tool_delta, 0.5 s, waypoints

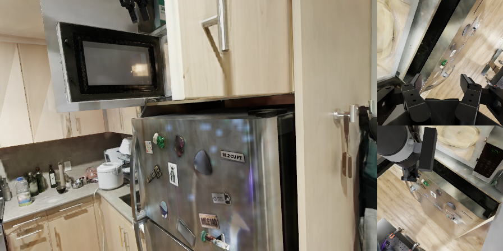R -124 -273 669, 19 92 34, -29 39 -87, 62. Camera -29, -1 10 100, 100 8 0

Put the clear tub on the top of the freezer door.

R562333661539509528480
